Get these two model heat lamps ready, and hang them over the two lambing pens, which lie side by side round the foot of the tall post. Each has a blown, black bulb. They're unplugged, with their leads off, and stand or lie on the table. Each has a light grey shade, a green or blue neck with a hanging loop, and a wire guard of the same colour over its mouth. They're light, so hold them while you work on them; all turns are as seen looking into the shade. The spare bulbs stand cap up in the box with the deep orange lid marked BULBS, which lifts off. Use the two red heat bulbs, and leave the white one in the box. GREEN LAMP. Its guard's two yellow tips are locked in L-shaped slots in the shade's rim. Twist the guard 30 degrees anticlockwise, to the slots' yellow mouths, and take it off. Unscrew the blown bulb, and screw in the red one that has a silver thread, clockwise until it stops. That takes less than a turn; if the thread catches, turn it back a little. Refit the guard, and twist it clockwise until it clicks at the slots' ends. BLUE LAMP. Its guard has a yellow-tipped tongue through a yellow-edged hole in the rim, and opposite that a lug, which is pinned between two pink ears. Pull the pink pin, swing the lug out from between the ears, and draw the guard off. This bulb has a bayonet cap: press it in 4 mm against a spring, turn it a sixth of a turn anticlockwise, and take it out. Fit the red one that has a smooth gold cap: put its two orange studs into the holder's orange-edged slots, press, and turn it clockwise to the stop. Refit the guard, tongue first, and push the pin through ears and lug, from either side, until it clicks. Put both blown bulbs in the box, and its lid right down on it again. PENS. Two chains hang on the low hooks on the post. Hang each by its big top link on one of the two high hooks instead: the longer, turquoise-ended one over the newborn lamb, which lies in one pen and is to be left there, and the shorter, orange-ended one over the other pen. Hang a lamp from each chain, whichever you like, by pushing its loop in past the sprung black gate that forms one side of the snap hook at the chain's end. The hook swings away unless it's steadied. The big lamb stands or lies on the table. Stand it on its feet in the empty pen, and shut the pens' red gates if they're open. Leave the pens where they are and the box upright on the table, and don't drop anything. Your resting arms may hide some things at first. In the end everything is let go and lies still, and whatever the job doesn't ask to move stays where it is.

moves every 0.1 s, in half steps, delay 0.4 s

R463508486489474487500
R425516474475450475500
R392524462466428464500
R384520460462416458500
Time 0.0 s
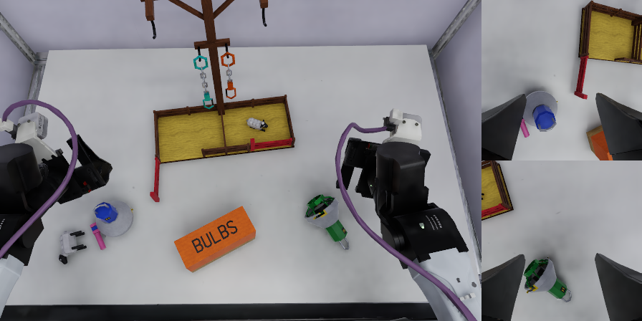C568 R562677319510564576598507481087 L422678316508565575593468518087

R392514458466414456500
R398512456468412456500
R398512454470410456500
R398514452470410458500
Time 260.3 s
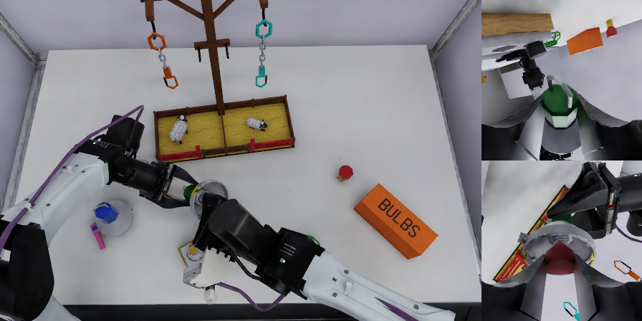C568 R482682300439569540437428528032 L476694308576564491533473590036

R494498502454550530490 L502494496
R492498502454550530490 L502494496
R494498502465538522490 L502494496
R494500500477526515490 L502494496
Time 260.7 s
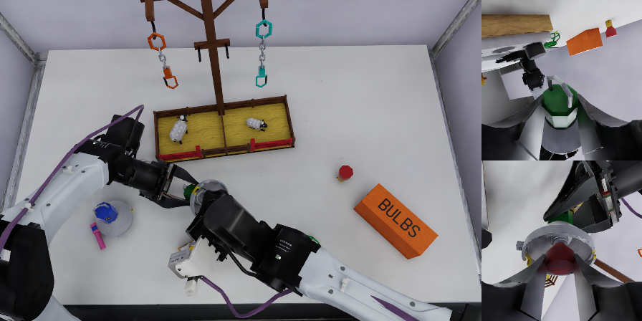C568 R481682300439568540454428552032 L476694308576564491533473590036

R494500498485514509490 L502494496
R494500500490510505490 L502494496
R494500500492506504490 L502494496
R494498500494506502490 L502494496
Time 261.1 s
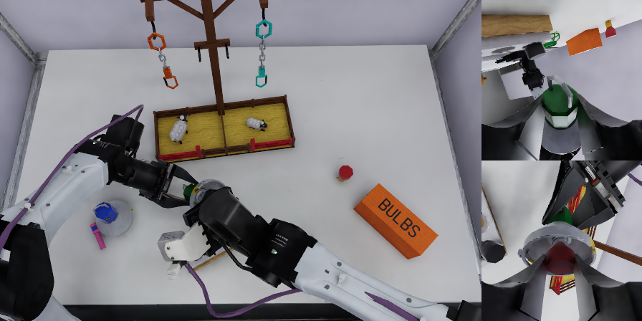C568 R481682301439568541475434571032 L476694309576564491533473590036

R494500498496504502490 L502494496
R496500498 L502494496
R496500500 L502494496
L502494496
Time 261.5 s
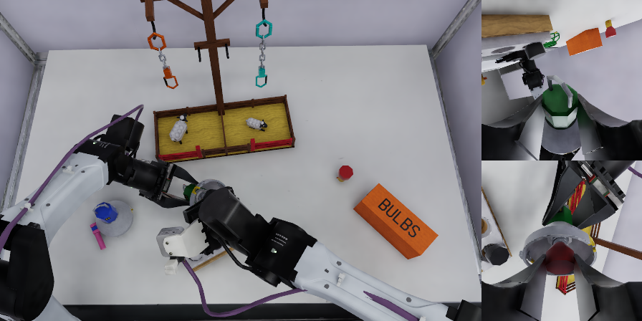C568 R481681301439568541479436574032 L476694309576564491533473590036

R498498502477526517490 L502494496
R500496504454552534490 L502494496
R500496504433574548490 L502496496
R500496502423586558490 L502496496
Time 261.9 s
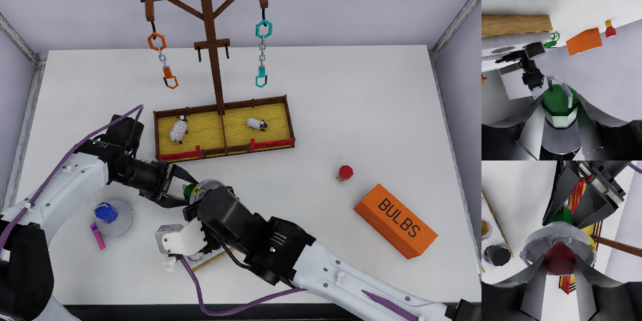C568 R481681301439568541481437575032 L476694309576564491533473590036

R500498502417592562490 L502496496
R500500502415596561490
R500502502415596561490
R500504502415598561490
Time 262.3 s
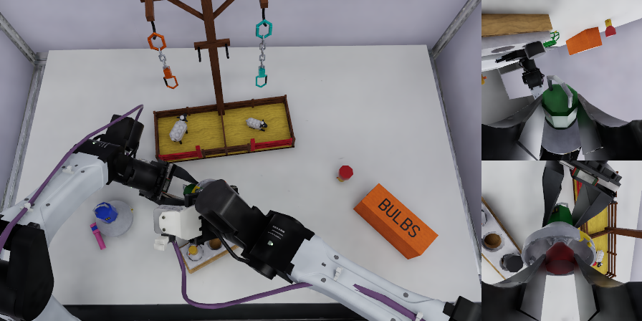C568 R480681302440568542501448586032 L476693309577564491533472590036

R500504502415598561490
R500504502415598561490
R500506502415598561490
R500508500415598561490
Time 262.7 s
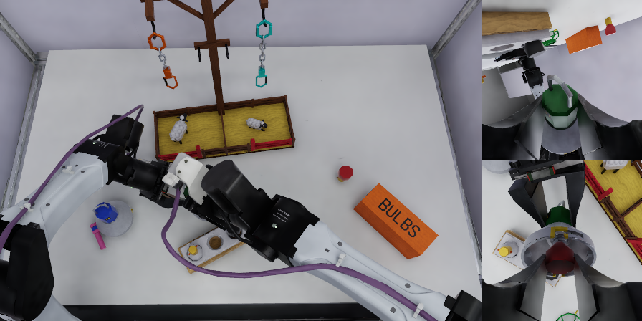C568 R481680304440567543556497583032 L476693308577563491533472590036

R500510498414598563490
R500510498416600564490
R498508498416600564490
R498506498416600564490 L500498504
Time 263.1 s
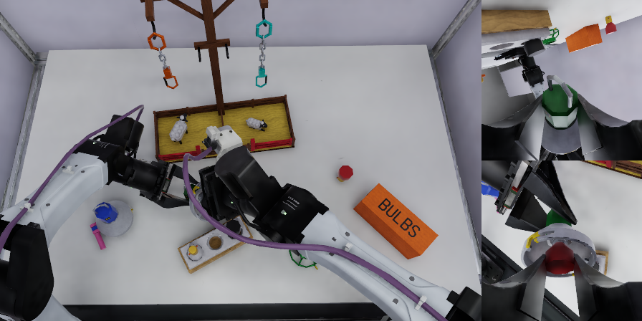C568 R482680305441568543580544540032 L476693308578562491533472590036

R498506496417600562490 L500498504
R496506496419600562490 L500498504
R496504496441572545490 L502498504
R496502498464546528490 L502498504
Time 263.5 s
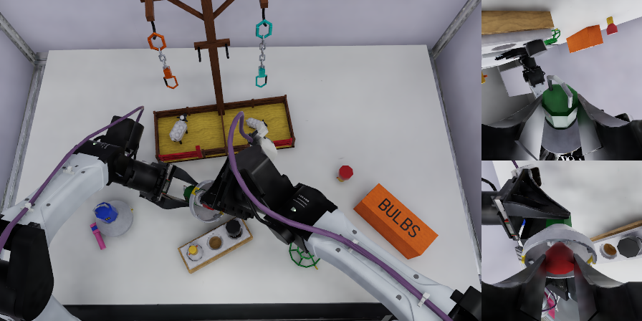C568 R483682305442570542568570478032 L476693308578562490533473591036

R496500498485522513490 L502498504
R498500498498510508490 L502498502
R498500498502506504490 L502498502
R498500498506502502490 L502498502
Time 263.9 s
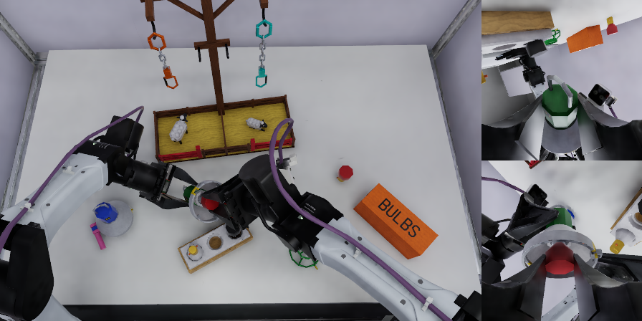C568 R484683304443571541531565430032 L476693308578562490533473591036

R498500498506502502490 L502498502
R498500498508500500490 L502498502
R498500498508500500518 L502498502
R498500498508500500518 L502498502
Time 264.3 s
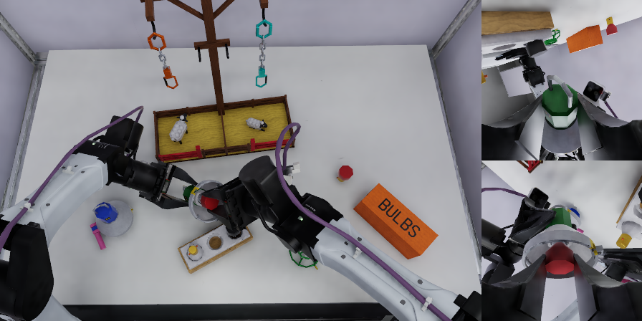C568 R484684304443572540523561424032 L476693308578562490533473591036

R498500498508500500517 L502498502
R502506494 L493508510504498508490
R506506498 L491514512505498512490
R508502500 L489514511505498512490
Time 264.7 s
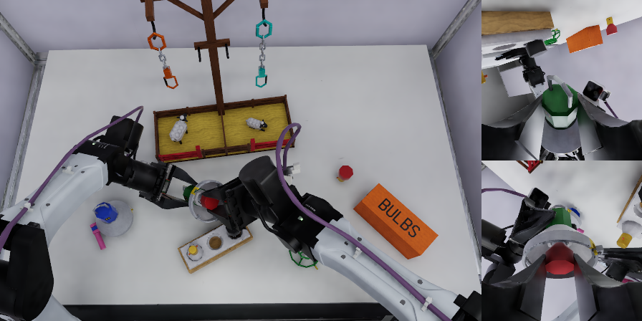C568 R484683305442571540522561424040 L476693307579561490533473591036

R508500500 L491512512505498510490
R520486493 L491512512505498510490
R531472490504502500500 L493508512506498508490
R531466486527474485500 L495506510506498506490
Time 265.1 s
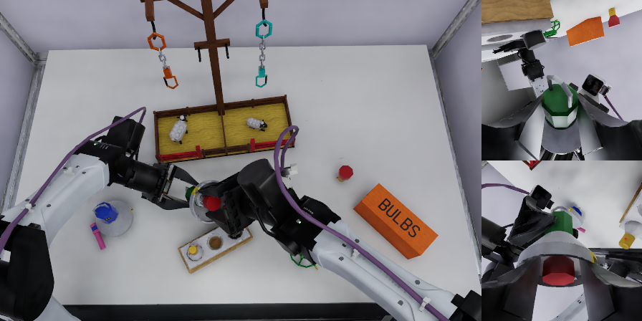C568 R483684304442570541522563425049 L477691307580559488533474591036

R527466485548444467500 L498504508
R519478487569416446500 L498502506
R513480489584400434500 L500500504
R506480492592390429500 L500498504
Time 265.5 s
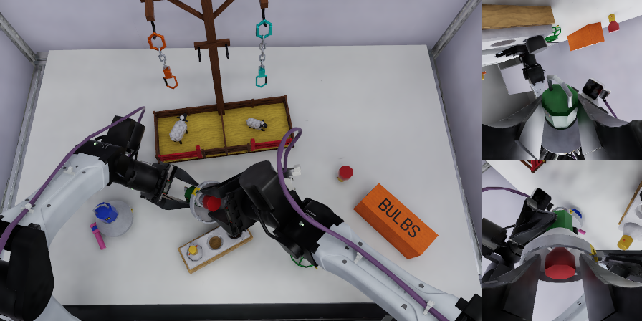C568 R484683304442569543522564427049 L476693307578562489533474591036

R506494492594386423500 L502496502
R504506494595384419500
R503510490595382417500
R502506492597382417500
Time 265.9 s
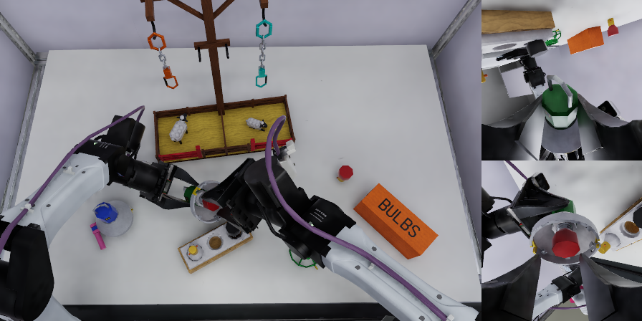C568 R486677303441567545555574462049 L476693308577563490533474591036

R502502496599382419500
R502498500598382421500
R502498504598382421500
R502498506600382421500
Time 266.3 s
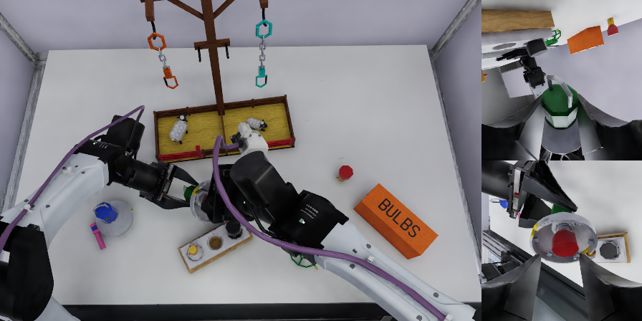C568 R485676301441567545581551529049 L476693308577563490533473590036

R500496506600382423500
R500498506600382423500
R500502506600384423500
R496494506600382427500
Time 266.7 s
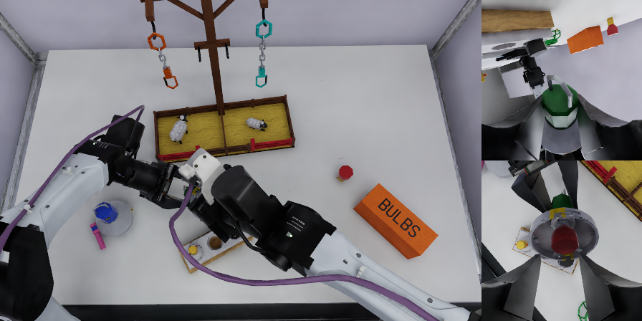C568 R484677299441568543558498582049 L476693308577563491533473590036

R491484510602380431500
R487478511602380433500
R487482513602380433500
R483480509575410452500
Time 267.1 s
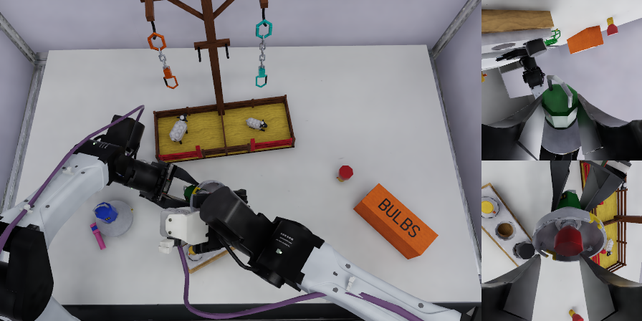C568 R485681297444572542497448586049 L476693308577563491533473590036

R480480503548440473500
R480480501525466489500
R484486499512480497500
R490492495504486500500
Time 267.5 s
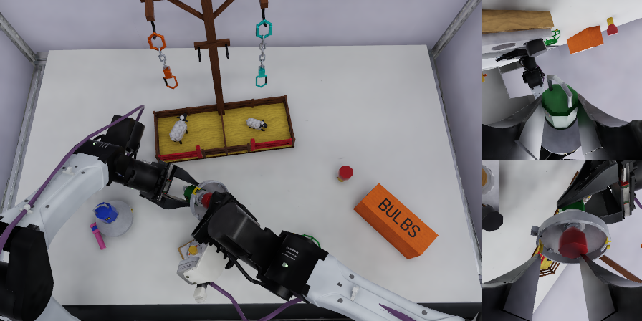C568 R487682299446572544440430540049 L476693308577563491533473590036

R492494496500490500500
R494496496498494502500
R494496496
R496496496
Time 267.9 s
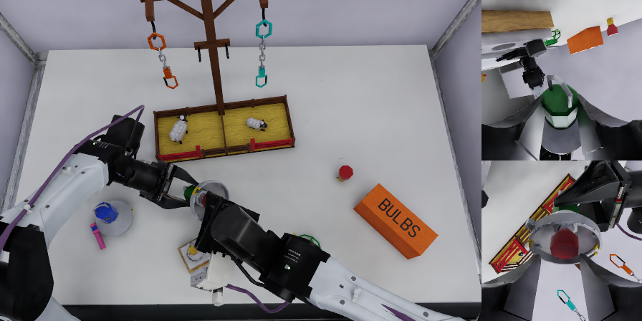C568 R485681299445570545429432518049 L476693308577564491533473590036

R498496498
R500496500
R502494502
R502496502
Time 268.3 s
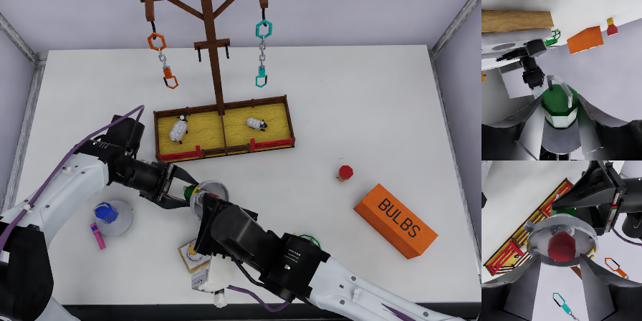C568 R484681299443570543428432515049 L476693308577564491533473590036

R500494500
R500496500
R500496500
R502496502
R502496502
R502496502
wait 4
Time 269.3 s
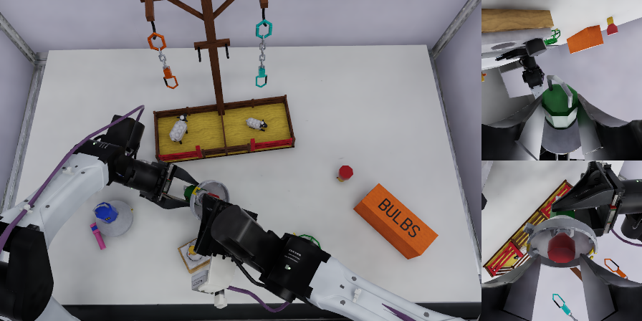C568 R484681298443570542428432515049 L476693308577563491533473590036

hold
R496504502
R492508504500498502500
R490510505
R486512507
R481516511500498504500
R481518511
R483520509
R487522509
R490520507
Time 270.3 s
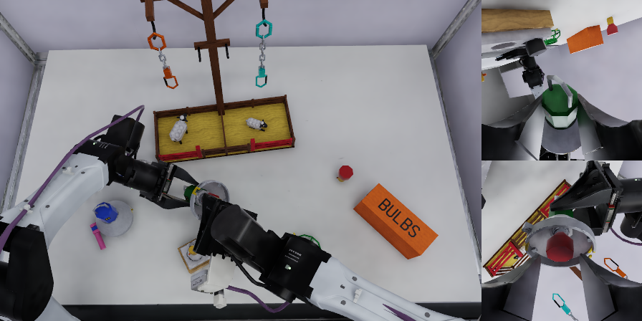C568 R484680298442570542429432515049 L476693308577563491533473590036

R492522508
R492522508
R492522508
R494520506
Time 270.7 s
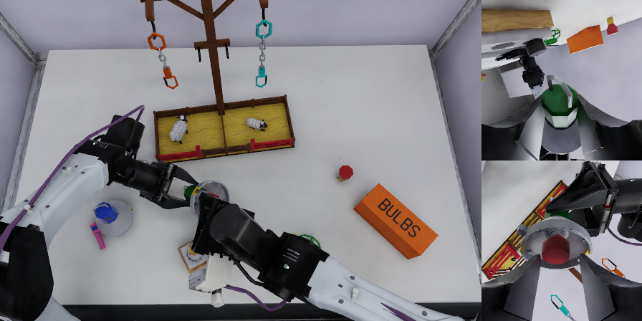C568 R483680299441568542430430515049 L476693308577563491533473590036

R498512502
R500504500
R502504498
R502506498
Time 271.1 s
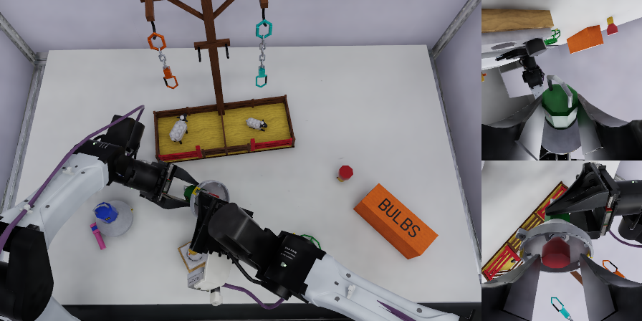C568 R482681300441569542430430515049 L476693308577563491533473590036

R504506498
R504508496
R504506496
R504506498
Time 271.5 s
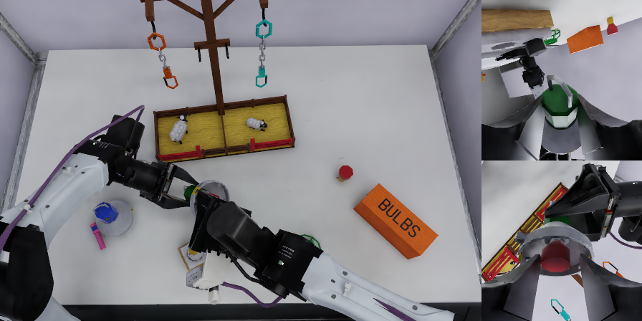C568 R481682300440568542430430515049 L476693308577563491533473590036

hold
hold
hold
R502500498500500500460
R502500500500500500460
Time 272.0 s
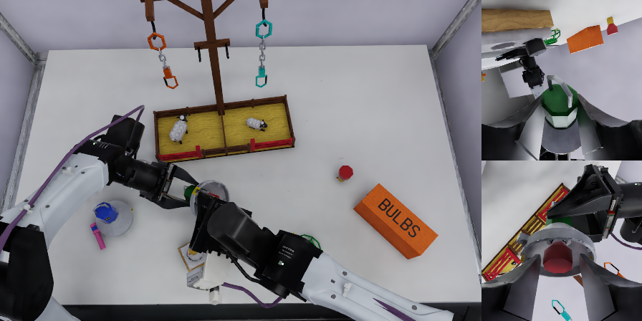C568 R481682300441569542430430515049 L476693308577563491533473590036

R500500500500500500463
R500498500500500500469
R500500500500500500469
R500500500500500500469
hold
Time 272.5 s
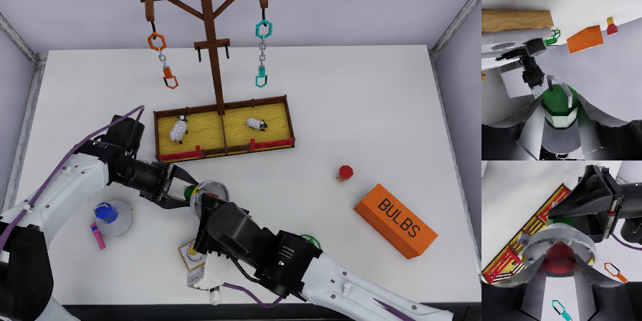C568 R482683300441569542430430515032 L476693308577563491533473590036

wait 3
R496500500475528517490
R492500498450556535490
R494498502427582552490
R496498506413596559490
R496498506406602563490
R496498504404606565490
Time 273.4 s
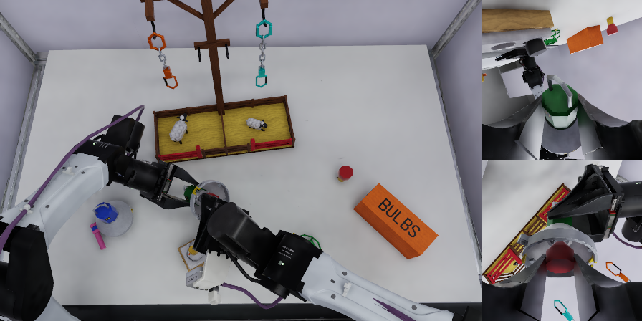C568 R482683300440569542433429521032 L476693308577563491533473590036

R496500504404606567490
R498500504402608567490
R498500504402608567490
R496502502402608567490
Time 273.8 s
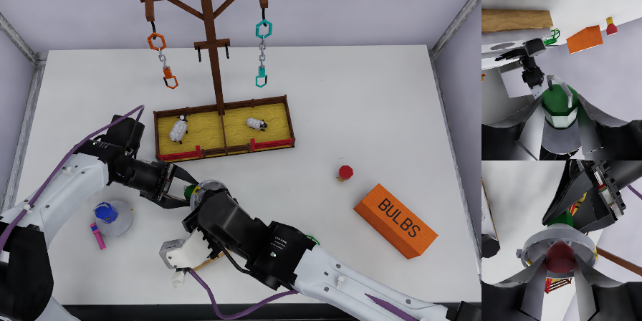C568 R481682301440568541470433568032 L476693308577563491533473590036

R496502500409600561490
R496502500417592556490
R496502498430574544490
R496502498442560537490
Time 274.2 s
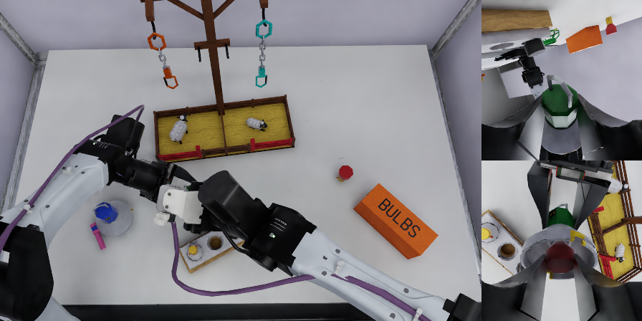C568 R480681303439568541521464591032 L476693308577563491533473590036

R494502498450550529490
R494502498456546528490
R496504500459544526490
R496502500459542526490
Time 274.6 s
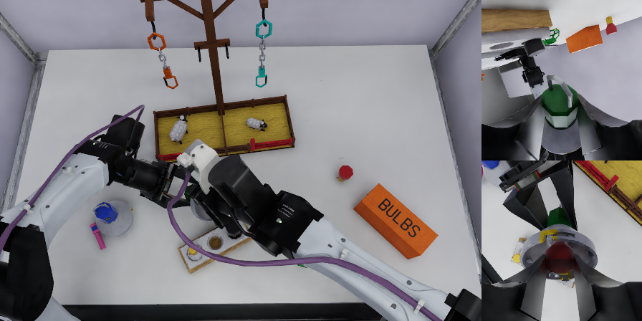C568 R481680304439567542566513574032 L476693308577563491533473590036

R496504498461542526490
R496504498461540526490
R496504498461540526490 L498504500
R496502498463540526490
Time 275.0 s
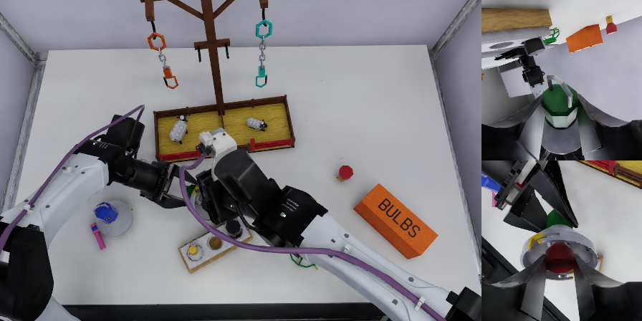C568 R482680305440567543577535553032 L477692308577563491533473590036

R496502498463542526490
R498500500462544528490
R500500500462544528490 L502498504
R500500500460544528490 L502498504
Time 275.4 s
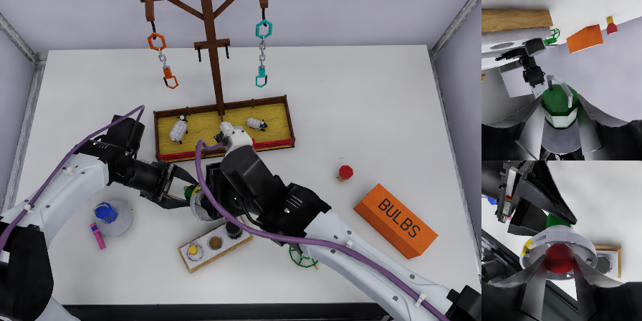C568 R482681305440568542580552531032 L476693308577563490533473590036

R500500500500500500490 L502498504
R500500500500500500490 L502498506
R500500500504496496490 L504498506
L502498504
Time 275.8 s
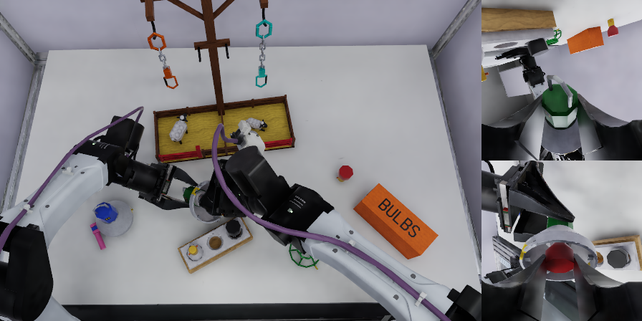C568 R482682305440568542577564508032 L476693307577564490533475591036

L502498504
R500500500502498498517 L502498504
R500500500502498498517 L502498504
R500500500502498498516 L502498504
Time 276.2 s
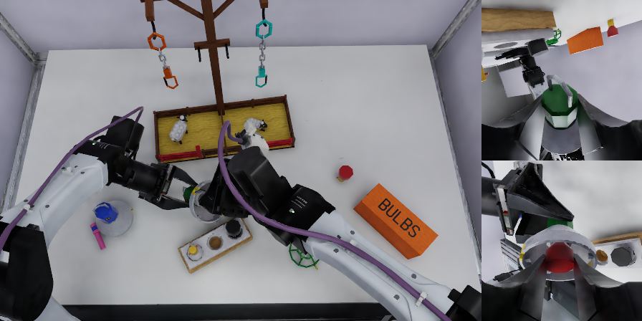C568 R482682305439567542576565504032 L476693307577564490533475591036

hold
L500498498494498500490
L500498498492498500490
L500498498492498500490
R525470485 L500498498494498500490
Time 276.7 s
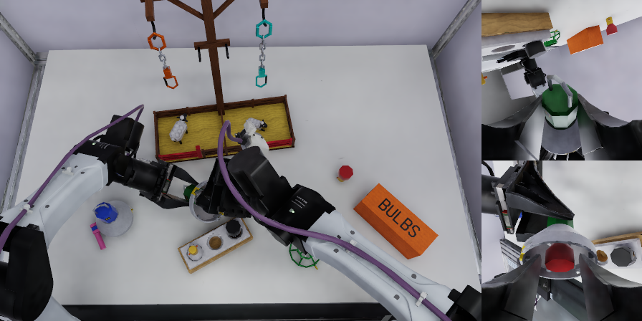C568 R482682305439567542576565504048 L476693308577563492534471590036

R550442471498502500500
R582452456503496488500 L500502498494498500490
R607466452507492476500
R621520450508482458507
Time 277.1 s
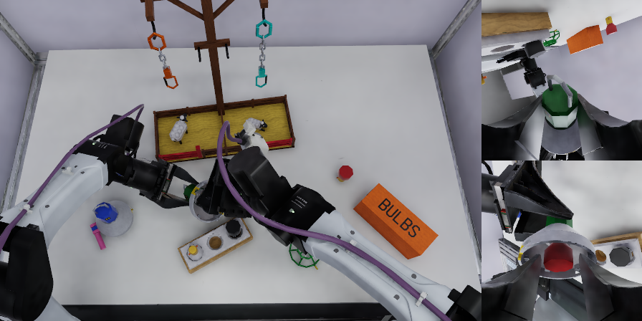C568 R483682305440568542576565505048 L476693308577563492534470589036

R629580447503474440507
R637618449498468428509
R641624452498464424505
R641612454498458428500
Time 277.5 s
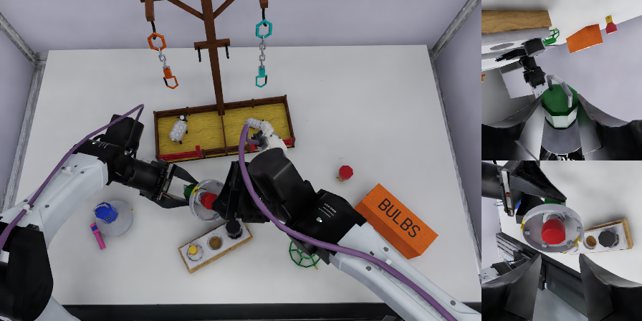C568 R493674300441569543578561509049 L476692308577563491533472590036

R641602456498454430500
R640598458496450434500
R639596457491448435500
R602566469492460454500
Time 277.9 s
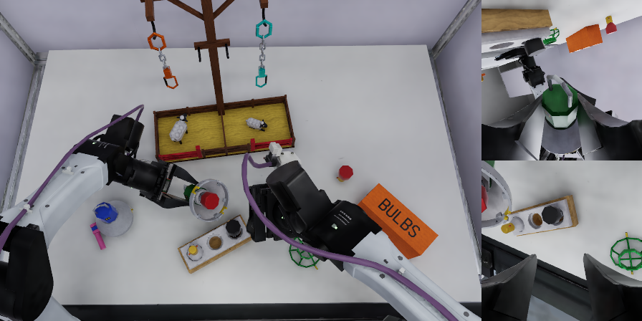C568 R510690293460585534591535521058 L476693308577563491533472590036

R563534481496474472500
R530512494501486486500
R518508495501494490500
R516508495498500492500
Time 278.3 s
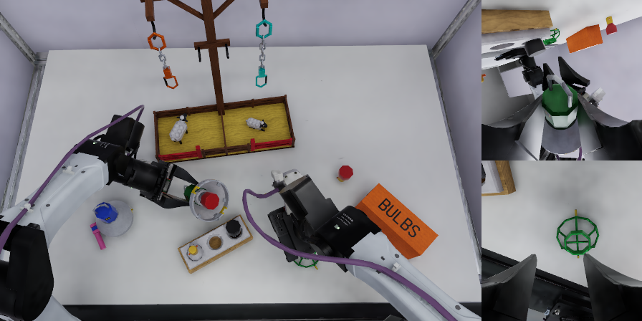C568 R529705286480595524591508542059 L476693308577563491533473590036

R514506495498502494500
R512506493
R510506493
R508504494
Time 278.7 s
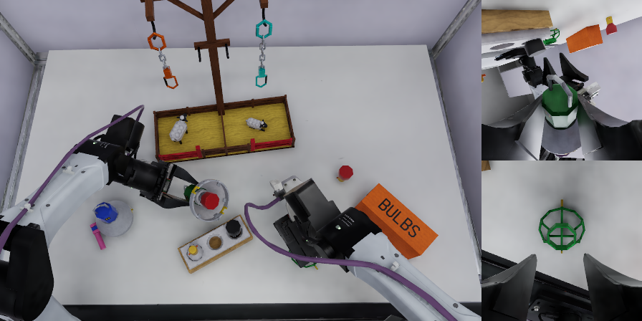C568 R533707285485596523587502550059 L476693308577563491533473590036

hold
hold
hold
hold
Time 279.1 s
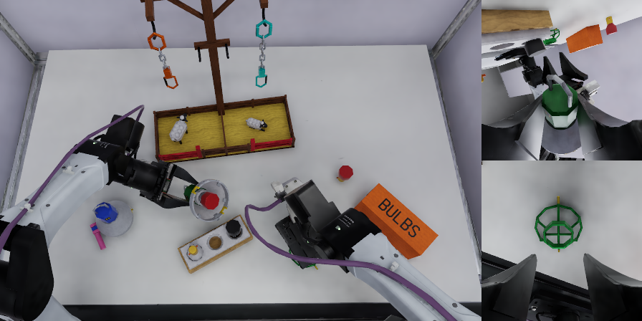C568 R534708285487597522587500550059 L476693308577563491533473590036

hold
R494516502
R492530502
R490540503
R485530509
R483528515504500504500
R483524517504500506500
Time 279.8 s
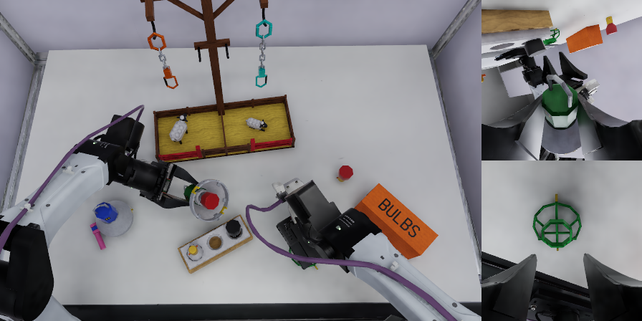C568 R535709284488597521587500549059 L476693308577563491533473590036

R483526513
R483528511
R483526511
R483526511
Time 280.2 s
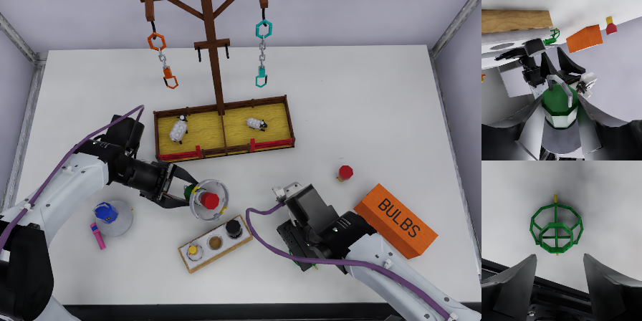C568 R535713284488597521587500549059 L476693308577563491533473590036

R483524509
R484518507
R484512507
R486508507
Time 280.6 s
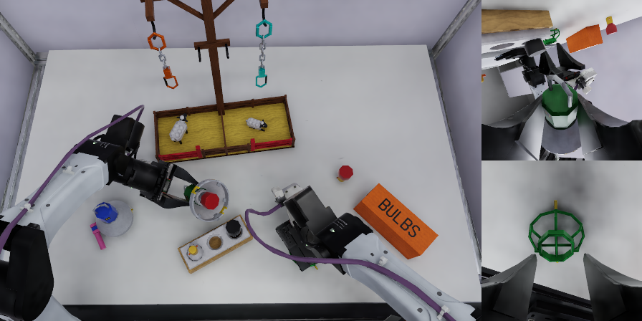C568 R535717284488597521587500549059 L476693308577563491533473590036

R486506507
R488506505
R488508505
R488506503
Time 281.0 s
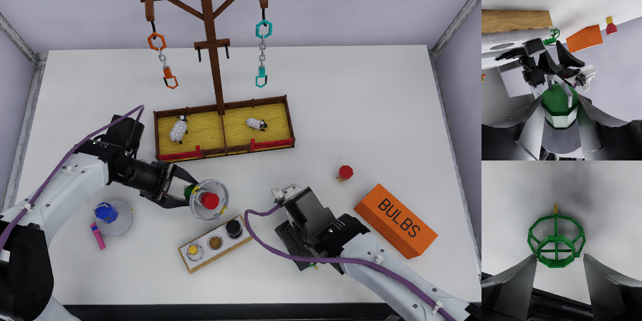C568 R535718285488597522587500549059 L476693308577563491533473590036

R490502503
R492500502
R494498500
hold
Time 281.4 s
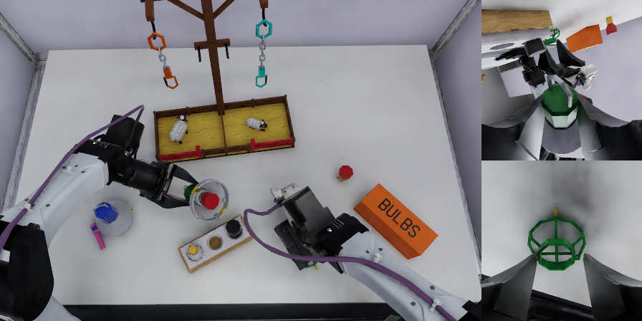C568 R534719285488597522587500549059 L476693308577563491533473590036

hold
hold
R500498500500500500460
R500498500500500500460
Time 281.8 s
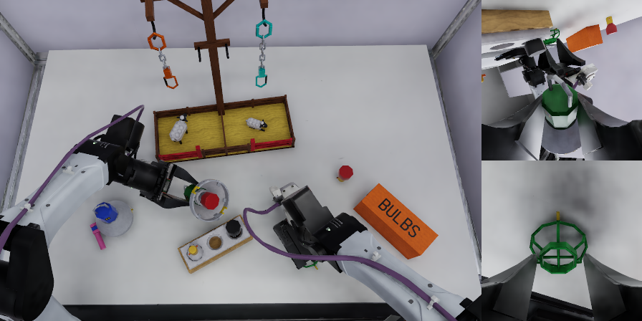C568 R534719286486597522587501549059 L476693308577563491533473590036

R500498500500500500460
R500498500500500500460
R500498500500500500460
R500500500500500500460
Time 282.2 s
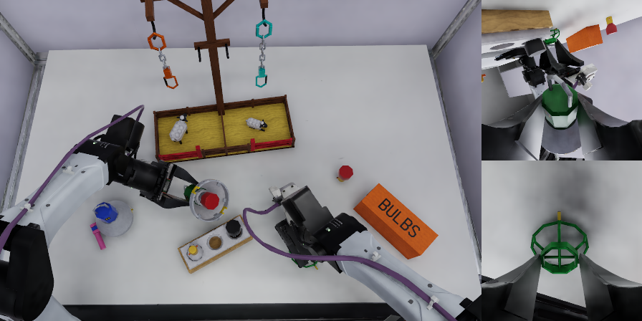C568 R533719285486597522587501549045 L476693308577563491533473590036

hold
hold
hold
hold
